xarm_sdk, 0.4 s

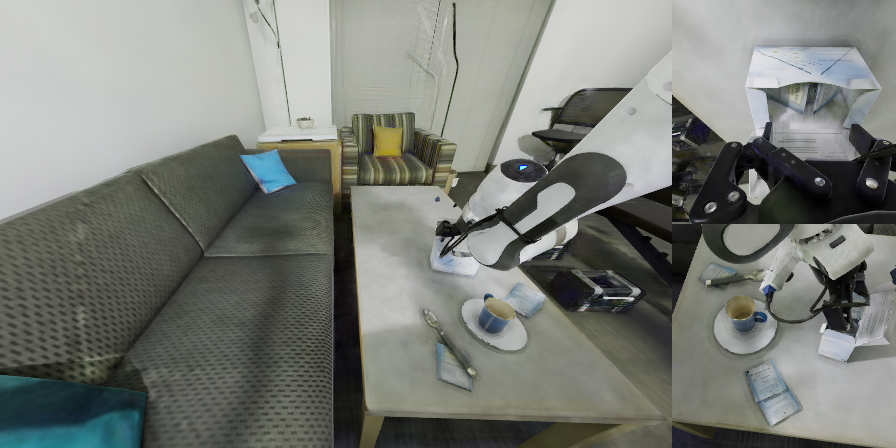R 739 -5 94, 45 -21 -87, 43 90 1, 87. Camera 266 471 521, 83 -13 -54, -17 -99 -2
arm.set_servo_cartesian([738.6, -5.0, 94.2, 179.7, 29.7, 154.1])
arm.set_gripper_position(847)

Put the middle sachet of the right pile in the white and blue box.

arm.set_servo_cartesian([707.9, -11.2, 129.4, 181.8, 26.0, 161.0])
arm.set_gripper_position(846)
